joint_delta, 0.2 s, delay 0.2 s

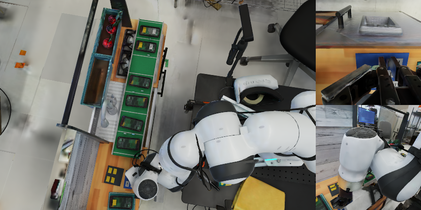R joints 17 59 6 -105 -52 170 67, 532 284 20, 16 2 -99, -6 100 1, 15. Camera 455 201 1291, 5 -24 -97, -98 -19 0

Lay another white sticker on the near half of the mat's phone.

R515501489505499500511499
